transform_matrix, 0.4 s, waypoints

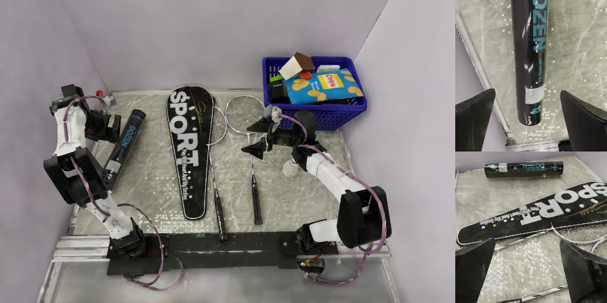R 312 -84 240, 26 96 -11, 97 -26 0, 83. L 366 438 159, 38 -9 -92, -21 -98 1, 83. Camera -173 8 949, 52 -3 -85, -2 -100 2
right matrix: 0.031 0.965 0.260 0.312 0.100 -0.261 0.960 -0.084 0.994 -0.004 -0.105 0.240; gripper: 0.083
left matrix: 0.902 -0.207 0.378 0.366 -0.187 -0.978 -0.089 0.438 0.388 0.010 -0.922 0.159; gripper: 0.083

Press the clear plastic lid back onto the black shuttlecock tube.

done
